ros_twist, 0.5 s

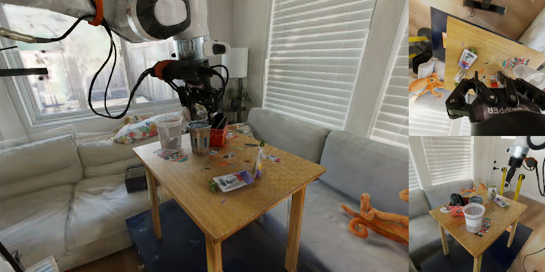R 517 -29 210, 16 2 -99, -15 99 0, 60. Camera 133 -437 385, 64 67 -38, 72 -70 -3

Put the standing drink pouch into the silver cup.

twist: {linear: {x: 0.097, y: -0.074, z: -0.011}, angular: {x: 0.06, y: -0.21, z: 0.15}}
gripper: {position: 0.060}
